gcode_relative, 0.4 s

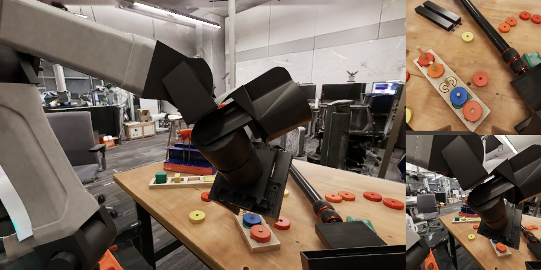R 242 -135 72, 71 15 -69, 23 -97 3, 58. Camera -11 -314 276, 63 75 -21, 76 -64 -3

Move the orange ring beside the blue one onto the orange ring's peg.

G91 G1 X5.8 Y-9.0 Z-7.0 A-0.2 B-0.3 C1.7 S58.4
